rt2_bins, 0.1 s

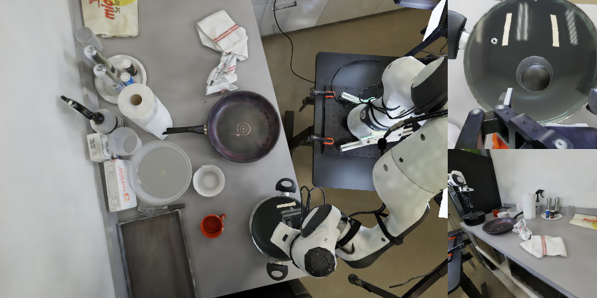R 314 464 200, -2 1 -100, -32 95 1, 88. Camera 554 298 1185, 1 -13 -99, -100 -8 0

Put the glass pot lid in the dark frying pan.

0 128 128 128 128 128 128 0
